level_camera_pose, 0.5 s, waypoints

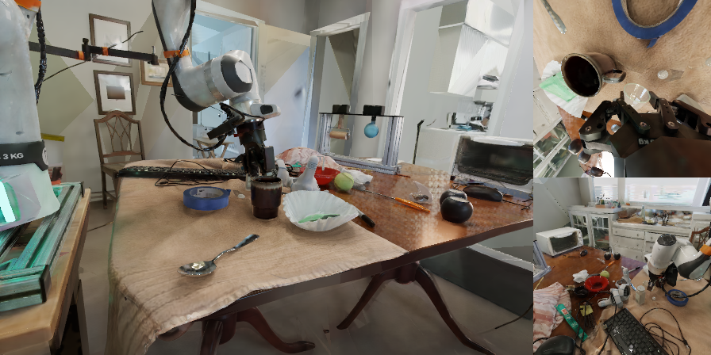R 0 188 706, 26 95 -18, -50 29 81, 55. Camera 236, 1 23 97, 100 -6 0
R500547427526595482450529581055

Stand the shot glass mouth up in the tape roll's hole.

R488525423510591459424533556015
